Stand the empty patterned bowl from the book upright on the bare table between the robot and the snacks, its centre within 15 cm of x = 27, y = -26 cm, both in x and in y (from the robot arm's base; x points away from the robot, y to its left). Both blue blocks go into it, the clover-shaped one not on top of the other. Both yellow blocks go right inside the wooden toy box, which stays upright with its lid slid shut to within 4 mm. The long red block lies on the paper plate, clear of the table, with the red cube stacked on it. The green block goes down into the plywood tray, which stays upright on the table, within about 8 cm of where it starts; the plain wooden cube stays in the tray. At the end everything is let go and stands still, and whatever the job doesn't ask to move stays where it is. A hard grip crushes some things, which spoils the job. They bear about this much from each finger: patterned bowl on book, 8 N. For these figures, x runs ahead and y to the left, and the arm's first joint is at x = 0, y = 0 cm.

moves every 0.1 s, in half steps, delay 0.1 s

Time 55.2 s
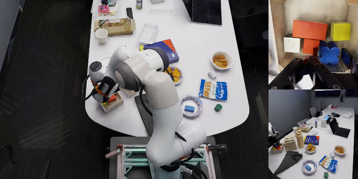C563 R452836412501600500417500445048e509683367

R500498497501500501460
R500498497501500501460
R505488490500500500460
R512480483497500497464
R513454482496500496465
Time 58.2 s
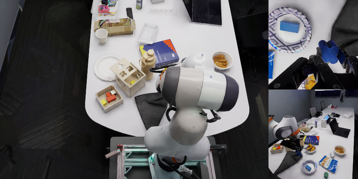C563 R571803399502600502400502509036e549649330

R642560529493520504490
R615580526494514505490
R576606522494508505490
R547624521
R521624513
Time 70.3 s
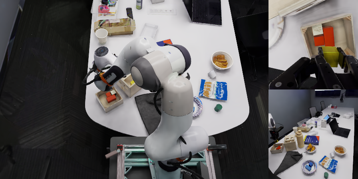C563 R467808417502600499516499401030e526664356

R622410520500614497490
R618416521499614499490
R614420519500614500490
R603430516499602501490
R592440513497592503490
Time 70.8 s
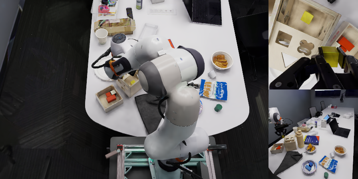C563 R488795428501600503447503415030e532657347

R573460505494572503490
R561478501493556504490
R543506493491536503490
R531530490491520503490
R518538484491510503490
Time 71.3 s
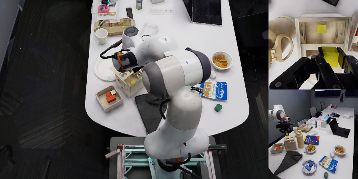C563 R499792434501600503422503437030e534655345

R509542480493506501490
R503530483494504503490
R502518484
R502508487
R502502487
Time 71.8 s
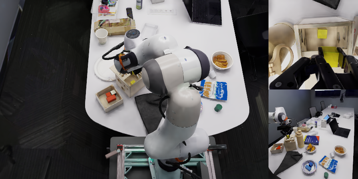C563 R500797432501600501421501439030e534657347

R502500487
R502500487
R502500487
R502500487
R500498492
R499496493
R499496496
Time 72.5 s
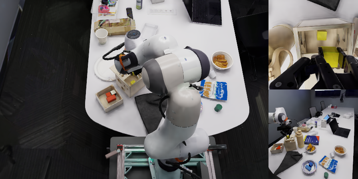C563 R500797431500600500420500440030e534657348

R499494496
R500494497
R500494497
R501496499
hold
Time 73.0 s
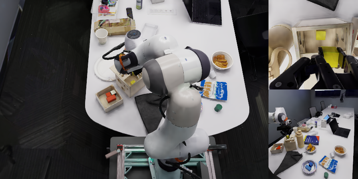C563 R500797431500600500420500440030e535656347

hold
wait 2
R503514500500500500490
R506526503503500500490
R507552504
R507576510507500502490
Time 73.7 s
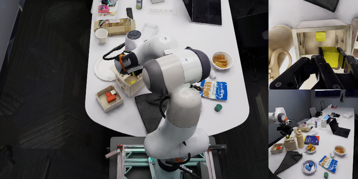C563 R501798430500600500420500440030e535657348

R505596511507500502490
R505610514506500500490
R502610514507498499490
R499606517506500497490
R497588517506500497490
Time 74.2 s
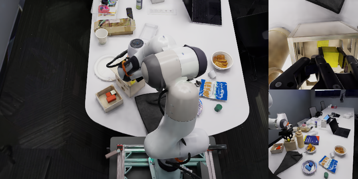C563 R502813429498600502421499439030e534662356

R492572518
R492554518
R492542515503502497490
R495532515
R497524517
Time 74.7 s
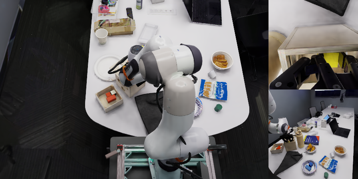C563 R502821428497600502421499439030e532667361

R497520517
R498518518
R497518517
R495518515
R497514511
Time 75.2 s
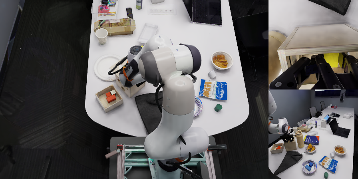C563 R502822430498600503420501439030e532668362

R498508507
R500502503
hold
R501496499
R500496497
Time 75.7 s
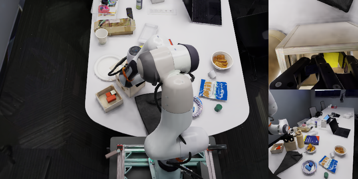C563 R501824431499600504420501440030e531670364

R500496497
R500496497
R500496497
R500496497
R500496497
R500496497
R501496499499500499514
R501496499499500499507
R501496499499500499507
R503496497
R503496497
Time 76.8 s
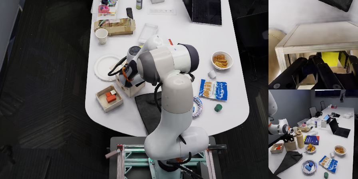C563 R501823431498600504420501440037e531669364

R504498496
R503500494
R503500494
R503500494
hold
hold
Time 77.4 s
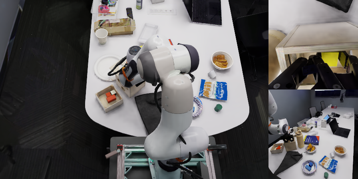C563 R501823431499600503420501440037e531669363

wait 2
R500488494
R500476489
R499442490496500498500
R499412490
R495394491494500500500
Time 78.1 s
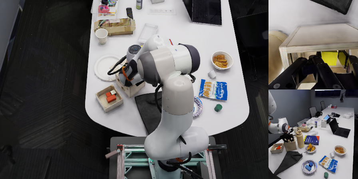C563 R502818430501600502421502439037e532666360

R493388490493500501500
R490404504494500503500
R485424519497498506500
R456452552500496508500
R429474580501494513500
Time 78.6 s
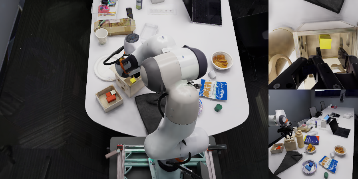C563 R501800432504600501420504440037e533659351

R402498600502492514464
R385518611504490516464
R375540615504488516466
R370552616504490516475
R373560616505490514484
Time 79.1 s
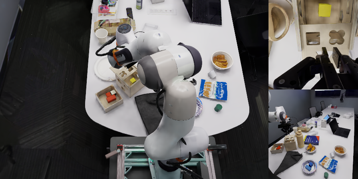C563 R485797448498600507423503437007e529665357

R377562615505490514493
R395564604505492511500
R411564595504494510500
R437574576501494507500
R457582559501496504500
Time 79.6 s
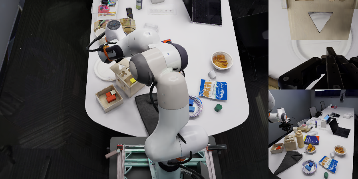C563 R467805462492599510425501434000e523677368

R483580532
R501574510
R522552485
R536534469504498504500
R551522449504498504500
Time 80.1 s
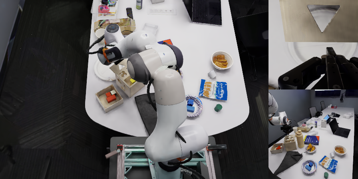C563 R468815462493599509426501433000e522683372

R563510436504498504500
R563502436504498504500
R560496438504498504500
R547496451504496504500
R535496462504496504500
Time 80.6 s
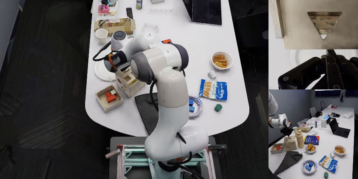C563 R478816453493599509425501434000e525678370

R521498475503496506500
R510500488503496506500
R503502494503494506500
R500504497503494506500
R500504497503496506500
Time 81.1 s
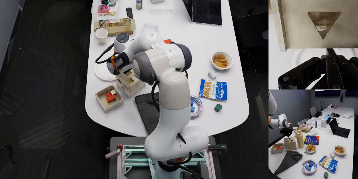C563 R480815450493599509425501434000e527675368

R500504497503496506500
R500504497501496504500
hold
hold
hold
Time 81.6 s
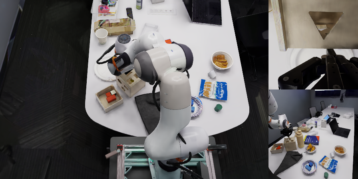C563 R480816450491599510426500432000e528674368

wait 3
R494490503
R490476504
R490448504496502498500
R491420505
R490412493493502496500
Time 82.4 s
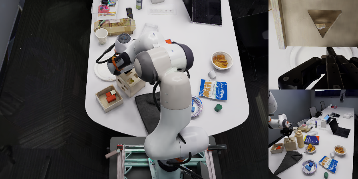C563 R479812450491599510426500433000e528673366

R488414478493504496500
R474440431490514493500
R463466390486522491500
R451494351482530487540
R443510331482534484540
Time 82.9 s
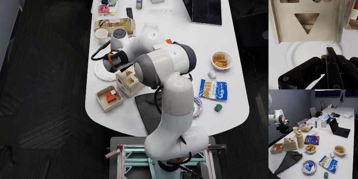C563 R475804438494600504422498438002e527666359

R444532338484534482540
R452550353486534483540
R469574400492526486540
R481596441498520489540
R488604481502512493540
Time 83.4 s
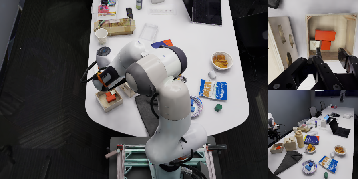C563 R465814409502600493413499451045e519665354

R490612504504508496534
R491592514506504497525
R491570520506504497517
R485542525506504497508
R483522529506502497500
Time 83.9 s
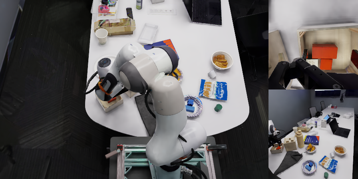C563 R467829405503600492412499453079e514671359

R483510529509502497500
R483506529509502497500
R486508526507502496500
R486508526506502497500
R488508522
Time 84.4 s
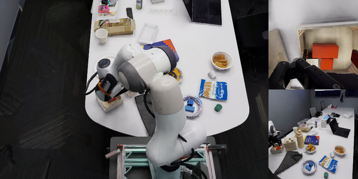C563 R466829407503600494412500453079e513673360

R491508514
R497506508
R500504503
hold
hold
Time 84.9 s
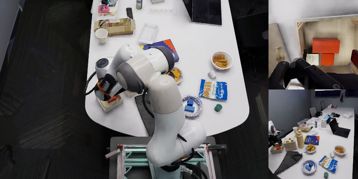C563 R464830409504600495411501454079e512674361

R503496497
R502496496
R502496496
R502496496
R502496496
R502496496
R502496496
R500506497501500501494
R499518499506498503494
R499532499507498504495
R497546500508500506500
R497550500505500506500
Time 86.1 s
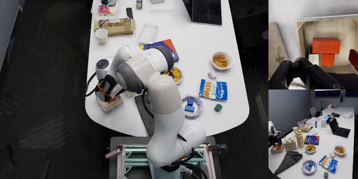C563 R464832409503600497412501453073e511676362

R499550501505500506500
R500544503504500504500
R501538504
R498526504
R496518507
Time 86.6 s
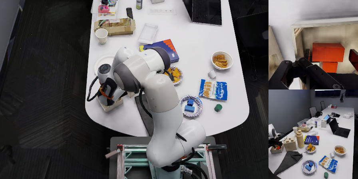C563 R465839408502600498412501453073e509679364

R494512508
R494510508
R495510510
R495510510
R496510507
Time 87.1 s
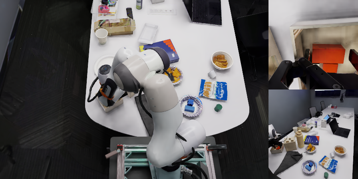C563 R465839408501600499412500453073e508680364

R497508506
R497506503
hold
hold
hold
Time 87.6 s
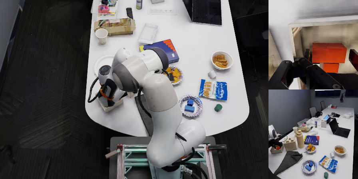C563 R464840409501600499412500453073e508681365

hold
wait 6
R503498500500500500460
R503496500500500500460
R506484497499500499460
R509472492497500497460
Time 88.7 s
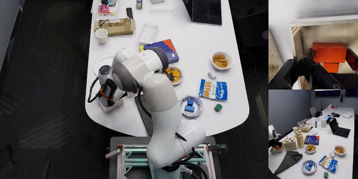C563 R464840409501600500412500453058e508680364

R509444492493500496460
R510418490490500493460
R510396488486500491460
R510384485486500491490
R499388499489502494490
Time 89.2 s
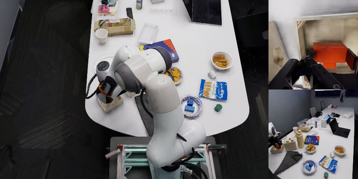C563 R464830411504600497411503454058e511675361

R487396512490504498490
R457422545496510501490
R430444577500514506490
R422468606501520507490
R422488625500526508490
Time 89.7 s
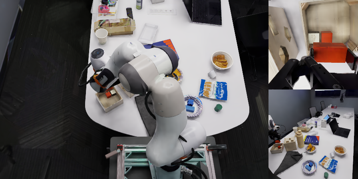C563 R458814422503600501409503459058e513671358

R449504641498530507490
R477514653496532504490
R507522660494532503490
R523524662493530504490
R528546647493526504490
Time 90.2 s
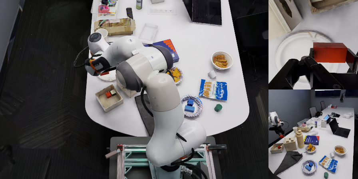C563 R456813449502600504403503476058e511682367

R525566632491524505490
R512600598490516504490
R502624569490508504490
R493628539491504505490
R489620521491500505490
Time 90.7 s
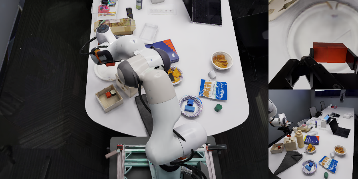C563 R462828467503600503401503487058e511699377

R488590511493500507490
R490560510496500507490
R487532509496498507490
R488514508498498507490
R490506507498498507490
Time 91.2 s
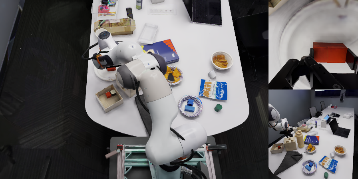C563 R462840468503600501401503488058e510710380

R490504504497498506490
R491504503497498506490
R491504503497498506490
R492506500497498506490
R496506498
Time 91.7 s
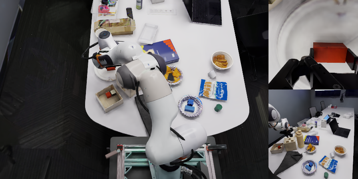C563 R461840469501600501401501487058e510711380

R499504499
hold
hold
hold
hold
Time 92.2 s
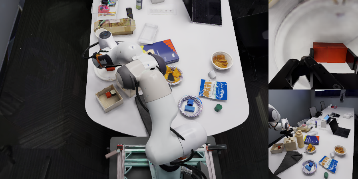C563 R461841469500600500401500486058e510712380

R501502499
R501504499
R500504500500500500519
R500504500500500500519
R500502500500500500519
R500502500500500500513
hold
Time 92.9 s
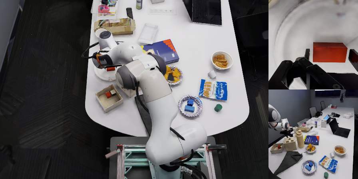C563 R461841469500600500401500487077e510711380

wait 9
R502488496
R505476490497500500500
R503452486496500498500
R503428483494498497500
R504418458492478497500
R504416431492460497500
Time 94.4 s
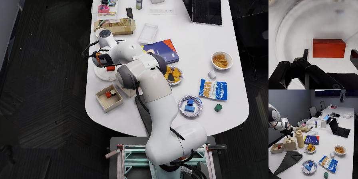C563 R460836470500600501401500484077e510708379

R508426400492432497473
R514436380493412496472
R518446370493396496475
R518452370496390498484
R520456372497388500493
